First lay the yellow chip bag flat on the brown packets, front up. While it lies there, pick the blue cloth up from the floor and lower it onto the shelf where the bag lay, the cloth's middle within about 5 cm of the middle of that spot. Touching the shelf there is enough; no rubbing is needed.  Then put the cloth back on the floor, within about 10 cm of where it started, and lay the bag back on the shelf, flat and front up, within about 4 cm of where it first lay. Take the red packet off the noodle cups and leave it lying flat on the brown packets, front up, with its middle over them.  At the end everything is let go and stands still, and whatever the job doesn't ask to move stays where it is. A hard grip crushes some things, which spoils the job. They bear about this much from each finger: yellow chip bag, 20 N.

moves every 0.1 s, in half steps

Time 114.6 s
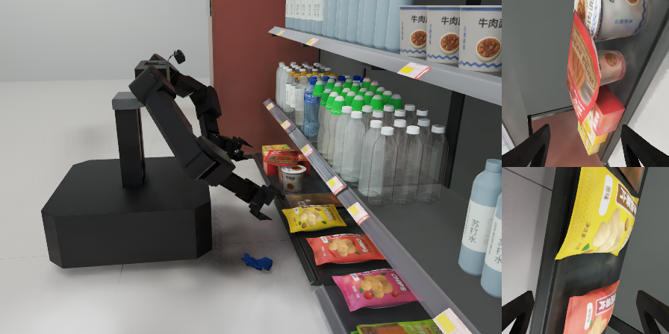C521 R524688636569562536555422529086e464605568 L499672758585539537464592485061e449609802

L536544515508498487500
L548550520511498481500e489554474
L532536518510498487500e484542486
L533534526506494487500
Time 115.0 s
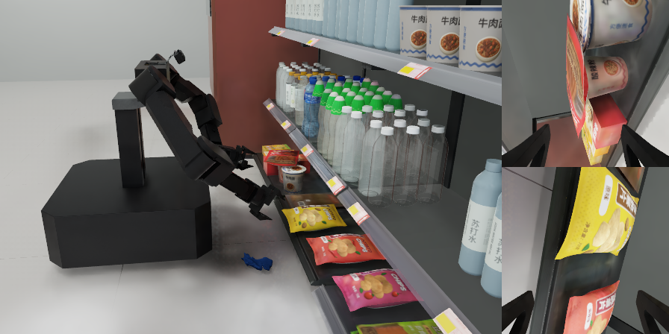C521 R524688636569562536555422529086e464605568 L505681759588529537473596489061e448618797

L549532525507498481500
L561532528511496479494
L553526527510496483494
L554510535510494483491
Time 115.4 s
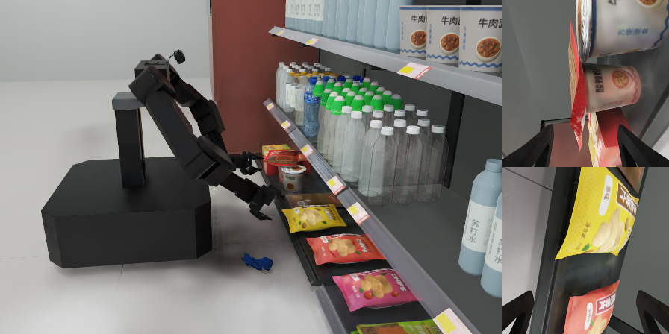C521 R524688636569562536555422529086e464605568 L515686763591516537485599494054e450624791

L554500537510494483495
L545498528508496487494e502516482
L533498523506496489500e500516486
L518500518501496494500
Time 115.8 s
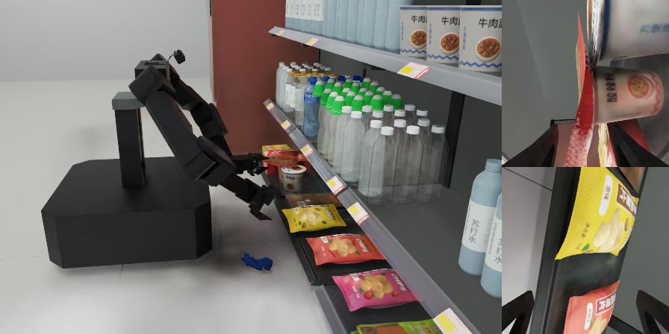C521 R524688636569562536555422529086e464605568 L522686766592507539494600499047e451627787

L509498509
L503494506500496498493
L503494506498496498493
L505496505498498498486
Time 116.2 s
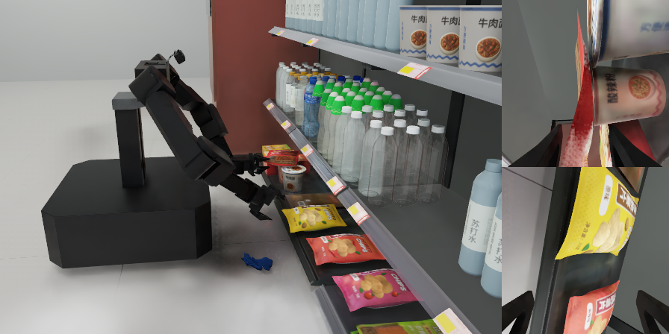C521 R524688636569562536555422529086e464605568 L523686767592506539494600499037e451627787

L503496504498498500486
L502498502500498500486
L502498500500500500486
L502498500498500500487
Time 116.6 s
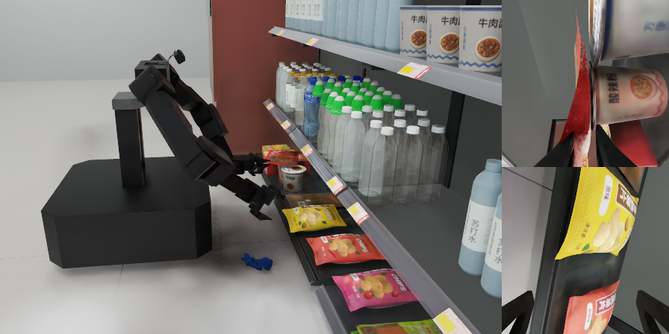C521 R524688636569562536555422529086e464605568 L523686767592505539495600499016e451627787

L502496502500500500490
L500498502500500500491
L500498502500500500492
L502498502500500500493
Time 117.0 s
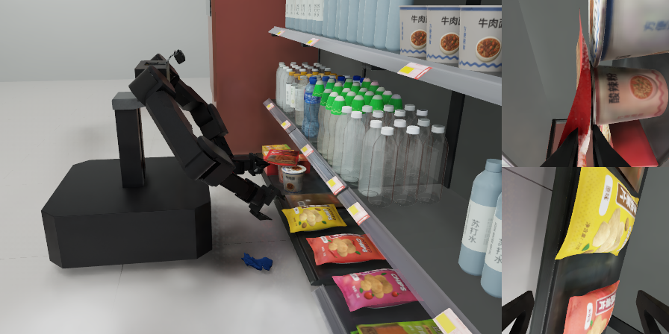C521 R524688636569562536555422529086e464605568 L523686767592506539494600499012e451627787

L502498502500500500495
hold
L500488502
L500476500500500498490
L499460494501502496490
L502448500503502494490
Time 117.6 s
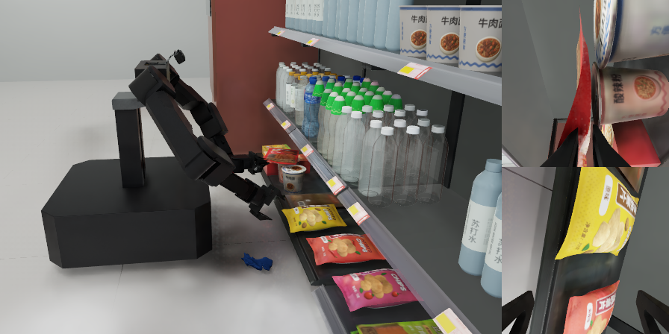C521 R524688636569562536555422529086e464605568 L522683766592505540495600499012e451625788

L505448505501502494490
L504456503
L498476498
L500486498
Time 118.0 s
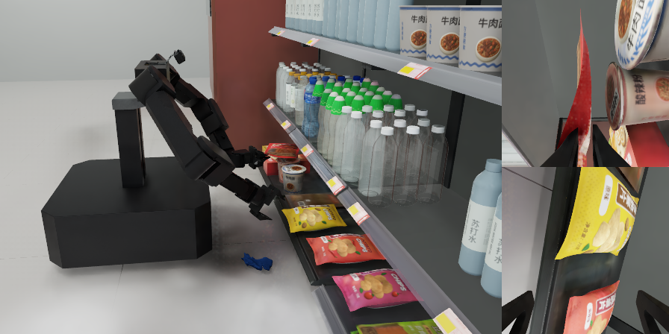C521 R524688636569562536555422529086e464605568 L523677766592504540497600498012e451622791

L500494500
L500494502
L500494502
L500494502
L501494504
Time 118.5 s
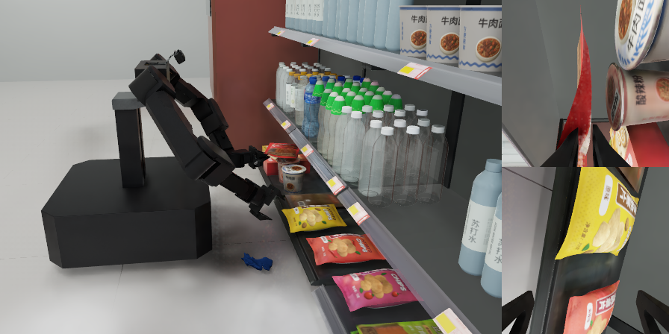C521 R524688636569562536555422529086e464605568 L523676766592503539497600499012e451621792

L502496502
hold
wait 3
L506496487500510498490
L510494473500518498490
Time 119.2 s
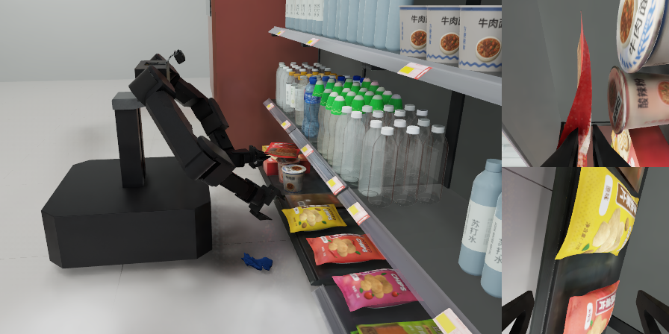C521 R524688636569562536555422529086e464605568 L524676765594503535497600499012e452621792

L513492459500526500490
L517492450500534500490
L517494448500536500490
L517498450500534502490
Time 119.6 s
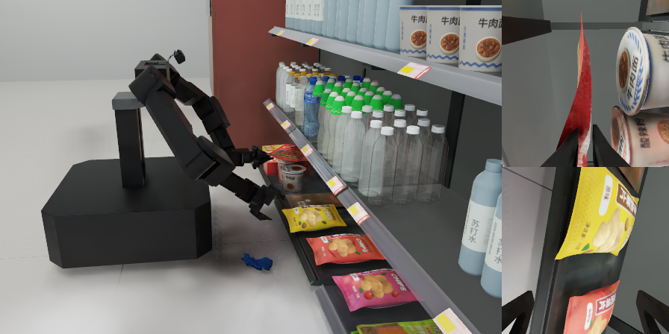C521 R524688636569562536555422529086e464605568 L527674753600502509498600500012e453619792

L518500452500532502490
L521502450500534500490
L523504449500534500490
L524508453502532500490
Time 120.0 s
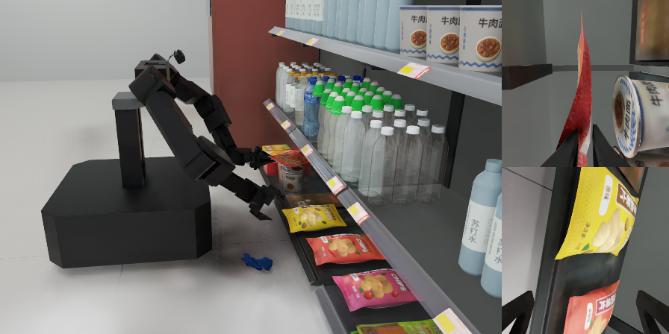C521 R524688636569562536555422529086e464605568 L529675744598504483496600501012e455617791

L528504443502534500490
L528504439500536498490
L528504441500534498490
L529508447502532500490
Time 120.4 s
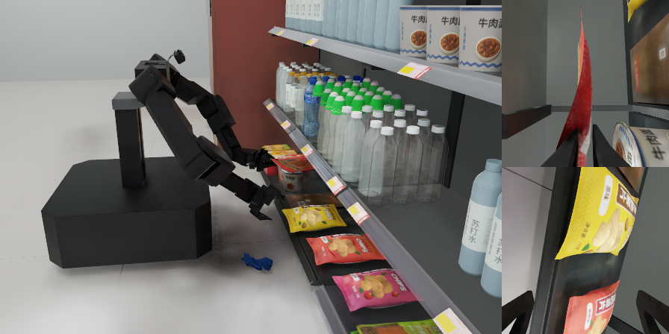C521 R524688636569562536555422529086e464605568 L533675732590505456495600502012e459617787

L527508445502534500490
L531504448502532498490
L528528455504524503490
L527548463505516505490
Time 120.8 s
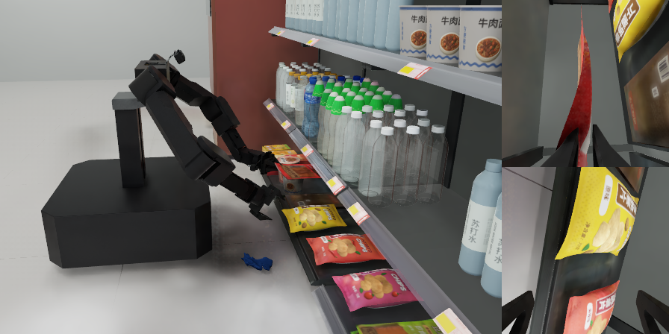C521 R524688636569562536555422529086e464605568 L536678722577507436494600505012e463618781

L519570478509506507490
L511576491509498509490
L504572499507496509490
L506542499503494504490
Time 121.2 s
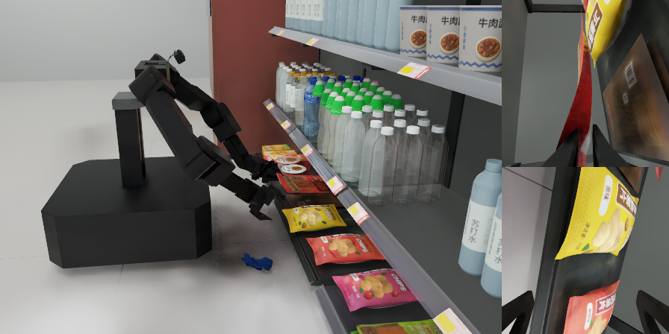C521 R524688636569562536555422529086e464605568 L537691720574516435489599511012e464623773

L509530495
L505528491
L507532493500496502490
L501534492
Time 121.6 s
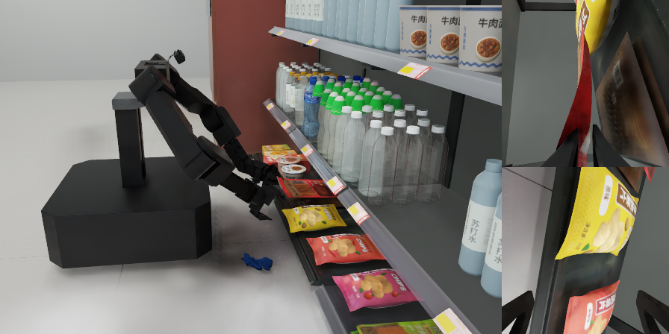C521 R524688636569562536555422529086e464605568 L537696720574517435488599512012e464627769

L504524497
L506514497
L505514495
L505514493
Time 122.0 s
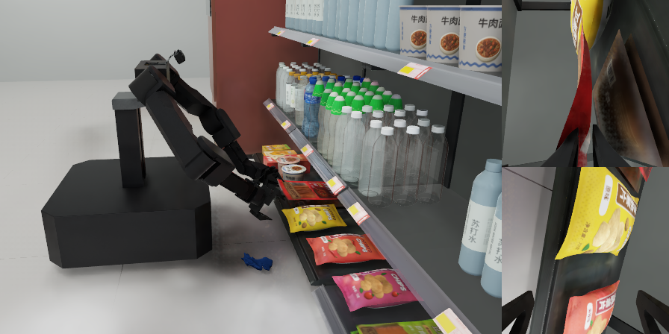C521 R524688636569562536555422529086e464605568 L538698721575517436488598512012e463629766

L503520492
L499522490
L501516494
L503510494
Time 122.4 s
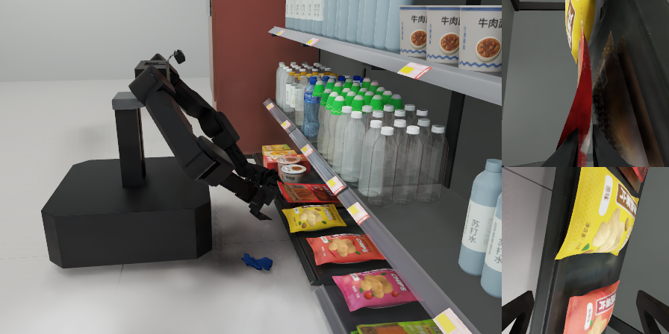C521 R524688636569562536555422529086e464605568 L538701720575518436487598512012e463631763

L505504495
L503502492
L501502490
L500502488
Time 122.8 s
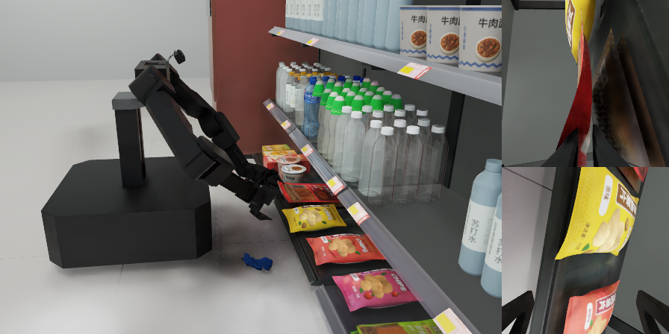C521 R524688636569562536555422529086e464605568 L538701720575517436488599512012e463632763

L499504492
L499504496
hold
hold
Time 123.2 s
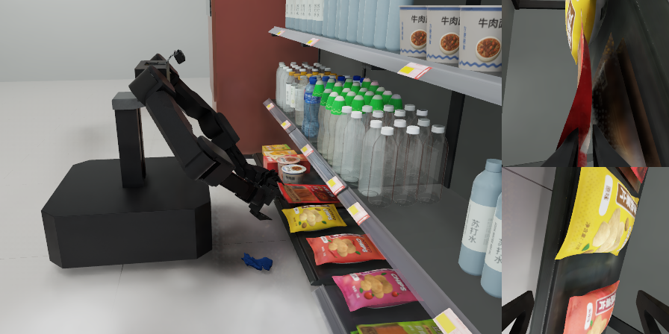C521 R524688636569562536555422529086e464605568 L538701719575517436487599511012e462632761

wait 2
L502506500
L500512500
L502526498505500505514
L501534494507500509509
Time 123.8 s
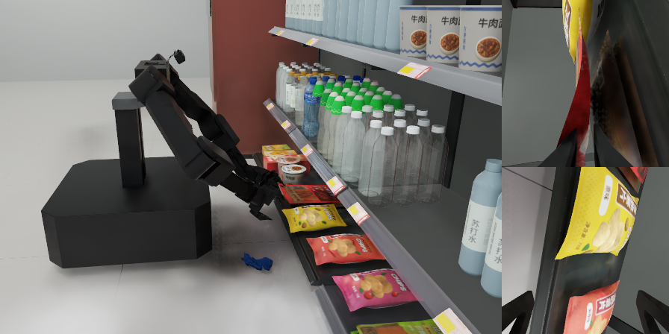C521 R524688636569562536555422529086e464605568 L539703720575518437486598512017e462634758

L503538494511500511537
L501536496511500511530
L489524507509502509521
L478516515507502505506
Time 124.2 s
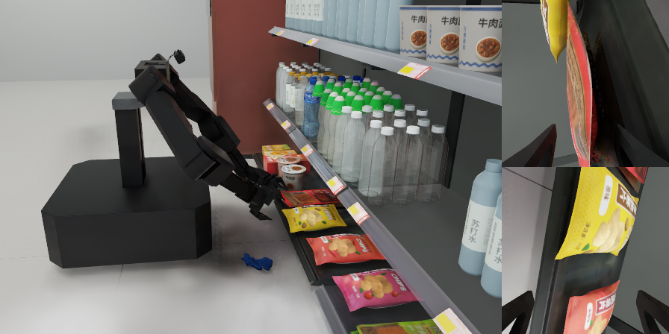C521 R524688636569562536555422529086e464605568 L539708719575526439480597516051e463634756

L456510527505504507507
L443508547505504509506
L440492555507506511509
L445478549511504511506
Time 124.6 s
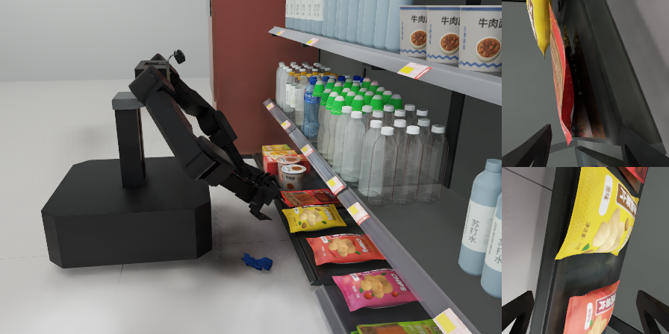C521 R524688636569562536555422529086e464605568 L530710729574533442475594522059e460629771

L450448540510506517509
L451434538513508524507
L460428531512508520508
L463438521508506515505e482426578
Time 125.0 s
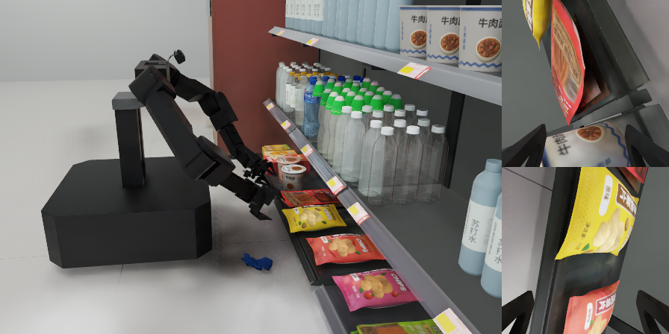C521 R524688636569562536555422529086e464605568 L525699739568549446463587532068e461612789

L466472500503506510500e480468544
L479486493495502505500
L486500496
L488500496
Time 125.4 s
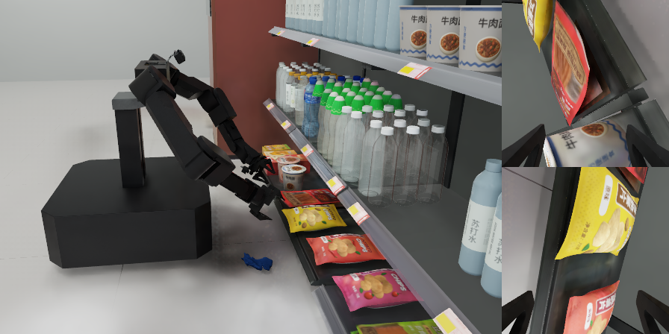C521 R524688636569562536555422529086e464605568 L523696739567551445462586533069e459609793

L488500496
L488500496
L492500501
L495500507
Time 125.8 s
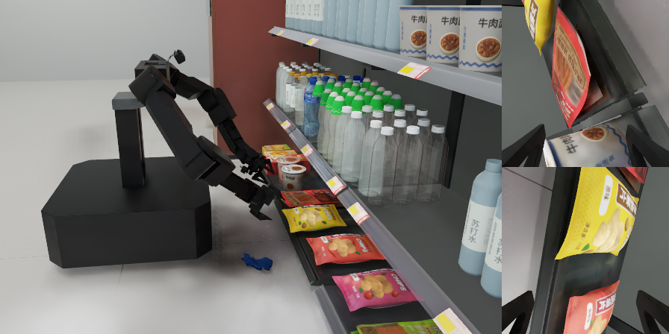C521 R524688636569562536555422529086e464605568 L522696738566551444461586533069e459609793

L497500508
L497502504
hold
hold
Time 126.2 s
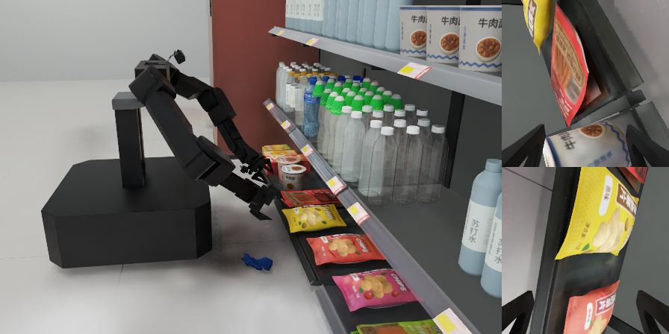C521 R524688636569562536555422529086e464605568 L522696739566551445461586533069e459608794

hold
hold
hold
hold
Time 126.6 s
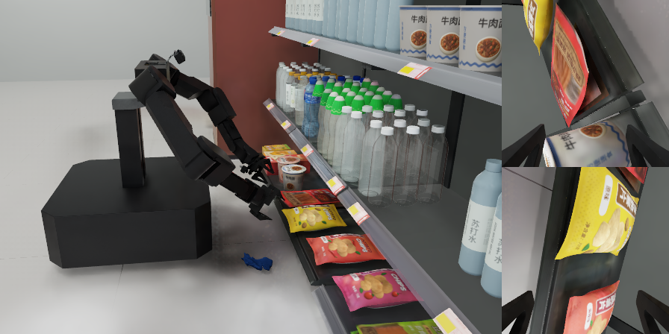C521 R524688636569562536555422529086e464605568 L522696739566551445461586533069e459608794

hold
hold
hold
hold
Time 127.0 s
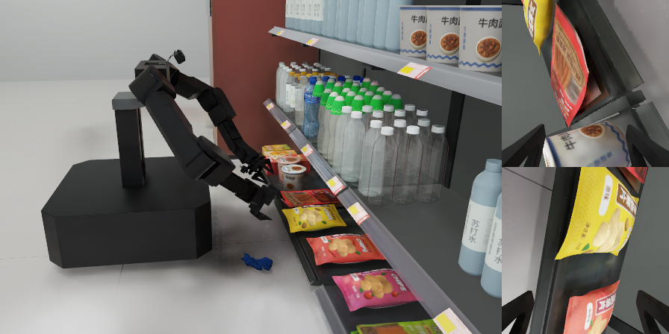C521 R524688636569562536555422529086e464605568 L522696739566551445461586533069e459608794

hold
hold
hold
hold
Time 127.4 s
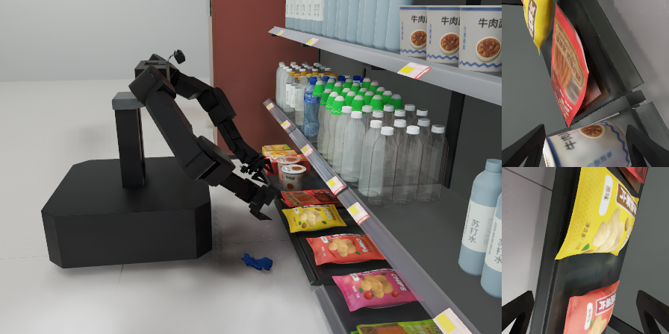C521 R524688636569562536555422529086e464605568 L522696739566551445461586533069e459608794

done
